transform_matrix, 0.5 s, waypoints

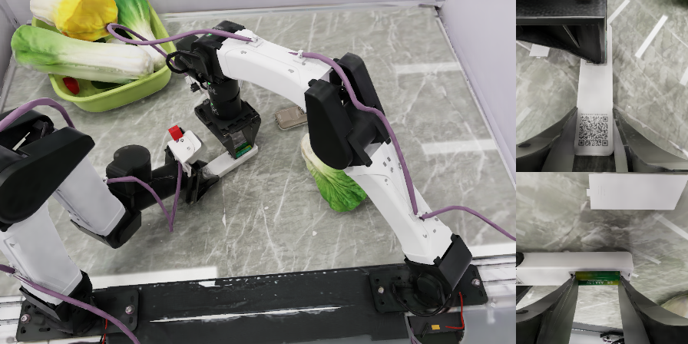R 317 14 33, -2 -2 -100, 55 -84 0, 43. L 264 77 23, 55 -79 -29, -82 -57 0, 35. Camera -130 9 715, 48 -4 -87, -8 -100 0
right matrix: 0.836 0.548 -0.015 0.317 0.548 -0.837 -0.016 0.014 -0.022 0.005 -1.000 0.033; gripper: 0.043
left matrix: 0.171 -0.821 0.546 0.264 -0.239 -0.572 -0.785 0.077 0.956 0.004 -0.294 0.023; gripper: 0.035

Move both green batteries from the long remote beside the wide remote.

right matrix: 0.834 0.548 0.057 0.315 0.546 -0.836 0.060 0.016 0.080 -0.019 -0.997 0.089; gripper: 0.033
left gripper: 0.020
